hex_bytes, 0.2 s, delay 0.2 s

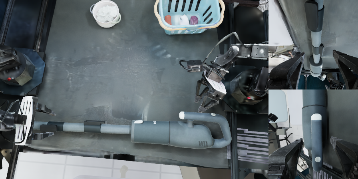R 232 763 144, -41 63 -65, 7 74 67, 57. L -282 771 78, 44 90 0, 4 -2 100, 56. Camera 906, 1 97 25, 100 -1 0

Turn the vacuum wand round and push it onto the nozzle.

done
